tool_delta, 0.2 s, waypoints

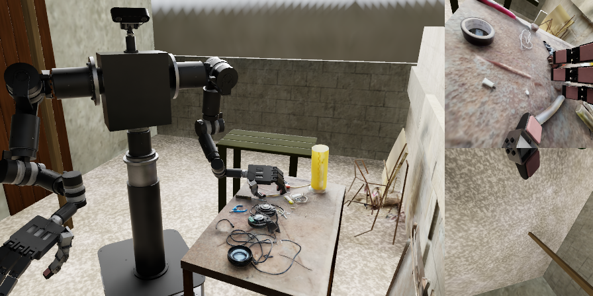R -607 761 865, 46 62 -64, -83 4 -56, 117, tips -37 84 167, 68 210 227, 66 239 203, 65 257 170. L 264 895 1707, 43 71 -55, -81 5 -58, 70, tips -27 -97 158, 2 -179 185, -23 -191 154, -22 -209 125. Base. Camera 906, 0 34 94, 100 0 0

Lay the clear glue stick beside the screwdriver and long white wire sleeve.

R500500500t500500500i500500500m499500500r499500500 L503500496501500500499t500500501i500500500m500500500r500500500 B500500500
